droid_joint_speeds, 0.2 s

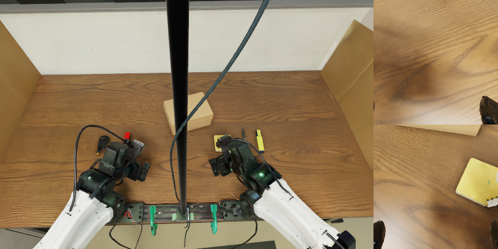R joints 33 28 21 -38 4 2, 185 -149 114, 63 32 -71, 46 -89 1, 89. L joints -27 24 23 -46 1 2, 170 168 119, 60 -31 -74, -46 -89 0, 90. Camera -190 -2 907, 55 -2 -83, -2 -100 1

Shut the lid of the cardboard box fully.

[-0.08, -0.13, 0.03, -0.20, -0.07, -0.03, 0.00, 0.00, 0.00, 0.00, 0.00, 0.00, 0.00, 0.00]
